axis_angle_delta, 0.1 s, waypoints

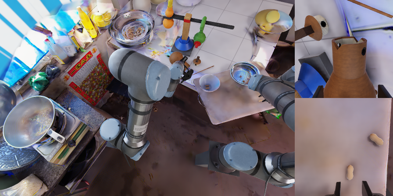R 389 -514 64, 0 0 -100, -88 -47 0, 33. L 565 12 84, 72 -5 -70, -57 54 -62, 75. Camera -108 3 973, 38 19 -91, 21 -97 -11

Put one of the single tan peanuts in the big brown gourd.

right position: 0.0 0.0 0.1; rotation: 0.59 -0.75 -0.29 0.3; gripper: 3.2
left position: 0.9 -1.2 -2.1; rotation: 0.65 0.69 -0.33 0.5; gripper: 7.5
